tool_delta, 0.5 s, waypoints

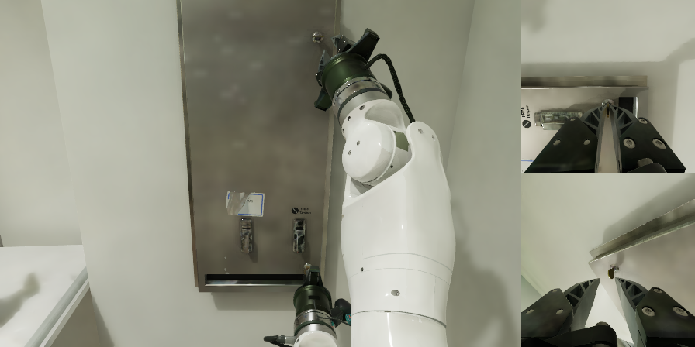R 121 -35 664, -12 -50 86, -44 80 40, 23. L 114 467 705, 9 0 100, -2 100 0, 2. Camera 550, 0 30 96, 100 0 0

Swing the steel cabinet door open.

R546517460500498467488 L490500444500524500498
